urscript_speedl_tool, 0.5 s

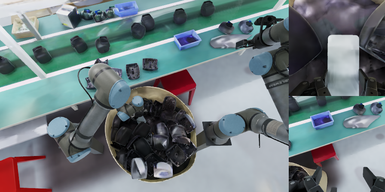R 541 673 614, 0 88 47, 100 0 1, 88. L -34 1298 422, 3 100 -4, 90 -1 45, 66. Camera 1098, 0 90 43, 100 0 0

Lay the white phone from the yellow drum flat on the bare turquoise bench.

speedl(in_tool([0.000, 0.000, 0.000, 0.00, 0.00, 0.00]), a=5) # right
rq_move(0) # right
speedl(in_tool([0.010, -0.005, -0.048, 0.00, 0.00, 0.00]), a=5) # left
rq_move(180) # left
